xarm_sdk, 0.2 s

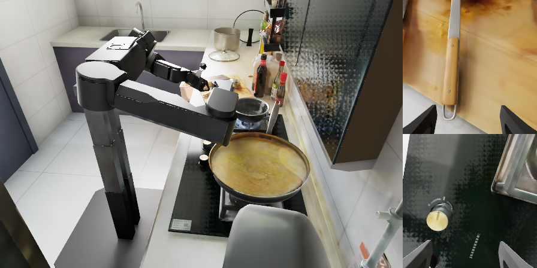R 351 77 127, -6 17 -98, 97 24 -2, 61. L 255 497 86, 55 54 -64, 70 -71 0, 57. Camera 370 -918 741, -8 82 -56, 100 9 0
right.set_servo_cartesian([350.7, 77.0, 127.3, -179.1, -10.6, 103.9])
right.set_gripper_position(521)
left.set_servo_cartesian([255.1, 496.6, 85.9, -179.9, -50.0, 44.5])
left.set_gripper_position(485)

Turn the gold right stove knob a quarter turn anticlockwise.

right.set_servo_cartesian([317.0, 16.8, 112.3, -177.2, -5.2, 99.4])
right.set_gripper_position(535)
left.set_servo_cartesian([253.6, 496.7, 84.8, -180.0, -50.1, 44.5])
left.set_gripper_position(494)
